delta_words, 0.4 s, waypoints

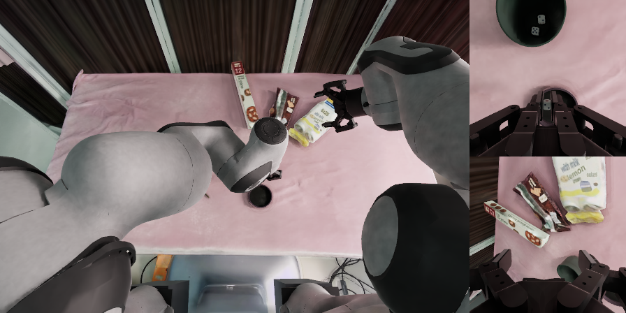R 246 655 441, -55 77 34, 33 57 -76, 85. L 56 778 266, -1 100 3, 98 2 -20, 10. Camera 857, -3 91 40, 100 3 0

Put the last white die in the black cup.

R right 0 open 1 L right 5 up 29 away 70 tipnear 2 cw 20 tipright 1 close 9
